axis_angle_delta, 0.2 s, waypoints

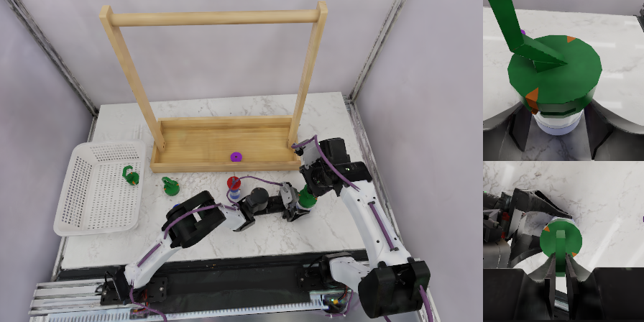R 247 -265 159, 42 21 -88, 45 -89 0, 10. L 243 -265 38, 11 -99 -4, -99 -11 0, 56. Camera -105 -36 965, 50 -2 -87, -6 -100 -1

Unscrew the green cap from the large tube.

right position: -0.1 -0.1 2.1; rotation: 0.12 0.69 -0.72 0.1; gripper: 0.0
left position: 0.1 0.0 -0.2; rotation: 0.65 0.68 -0.34 0.7; gripper: 1.6
